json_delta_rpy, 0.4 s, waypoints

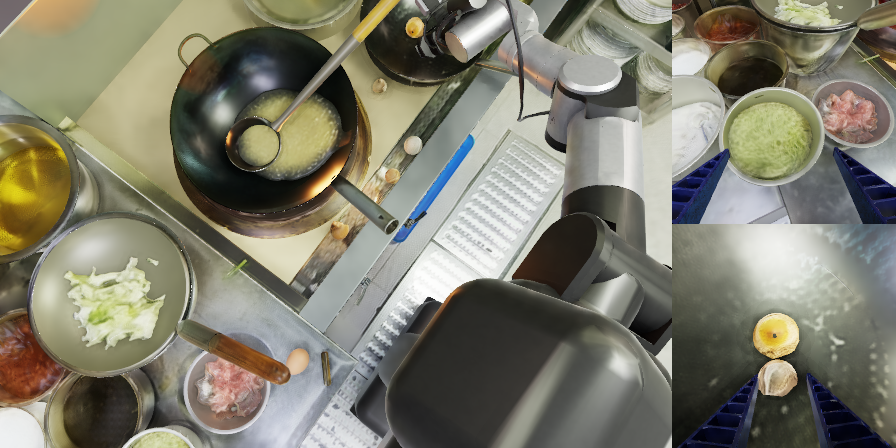R 424 -659 10, 48 -30 -82, -31 -94 16, 50. L 246 418 174, 75 -31 -59, -38 -93 0, 103. Camera 212 4 981, 12 -17 -98, -80 -59 0

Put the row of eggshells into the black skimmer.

{"right": {"position": {"x": -63.1, "y": 93.4, "z": 98.6}, "rotation": {"roll": 5.8, "pitch": 4.7, "yaw": 0.6}, "grip": 0.49}}
